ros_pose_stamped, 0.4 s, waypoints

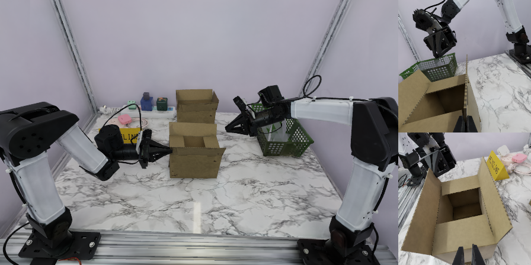R 342 -95 204, -10 93 -35, 98 4 -17, 8. L 247 116 174, 8 -100 3, -97 -9 -24, 2. Camera -207 31 640, 77 -2 -64, 1 -100 5
right_pose: {position: {x: 0.3416, y: -0.0951, z: 0.2037}, orientation: {x: -0.604, y: -0.559, z: -0.338, w: 0.456}}
right_gripper: {position: 0.0080}
left_pose: {position: {x: 0.2468, y: 0.1164, z: 0.1737}, orientation: {x: 0.452, y: -0.532, z: 0.582, w: 0.418}}
left_gripper: {position: 0.0017}

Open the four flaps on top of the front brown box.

right_pose: {position: {x: 0.3194, y: -0.0472, z: 0.1846}, orientation: {x: -0.630, y: -0.619, z: -0.295, w: 0.365}}
right_gripper: {position: 0.0070}
left_pose: {position: {x: 0.2469, y: 0.1164, z: 0.1737}, orientation: {x: 0.451, y: -0.531, z: 0.585, w: 0.416}}
left_gripper: {position: 0.0000}
